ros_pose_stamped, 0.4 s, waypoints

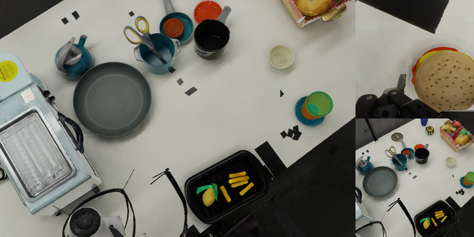R 386 191 32, -12 24 -96, 89 45 0, 88. Camera 315 -61 1281, 19 -14 -97, -60 -80 0
pose: {position: {x: 0.3855, y: 0.1914, z: 0.0320}, orientation: {x: -0.520, y: -0.843, z: -0.071, w: 0.114}}
gripper: {position: 0.0876}

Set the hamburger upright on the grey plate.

pose: {position: {x: 0.3855, y: 0.1913, z: 0.0298}, orientation: {x: -0.521, y: -0.843, z: -0.071, w: 0.115}}
gripper: {position: 0.0873}
